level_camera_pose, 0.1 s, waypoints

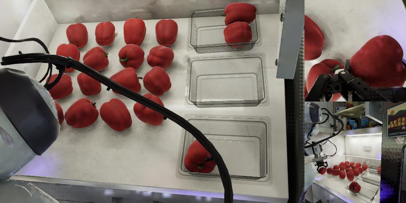R -509 787 476, 15 99 8, -62 16 -77, 76. Camera 848, -17 80 57, 98 21 0
R373697369515599508438516423076

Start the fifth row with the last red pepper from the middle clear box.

R371701369515598510438517423035
